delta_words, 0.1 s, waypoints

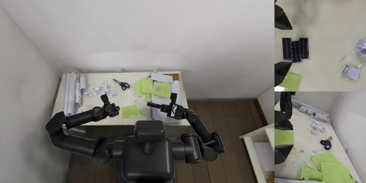R 80 1136 506, -77 45 44, 60 74 29, 34. L -228 1228 476, -9 98 18, 90 0 43, 74. Camera 1278, -2 88 48, 100 2 0

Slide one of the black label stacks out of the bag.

R up 1 tipaway 0 open 1 L right 2 down 14 away 12 tipaway 0 open 1
